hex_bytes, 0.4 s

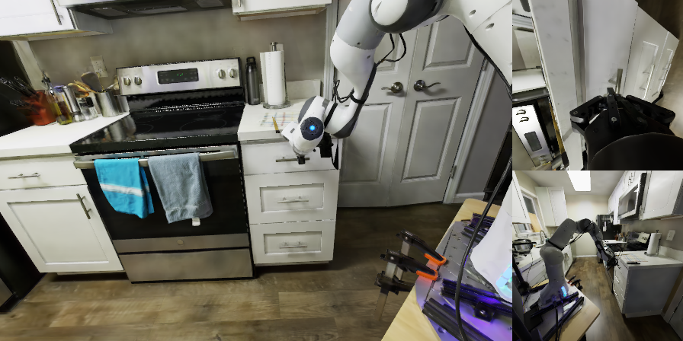R 153 426 1003, 1 58 82, 1 82 -58, 0. Camera 321, -3 44 90, 100 7 0

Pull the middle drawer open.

76F9E37D974F808813D44
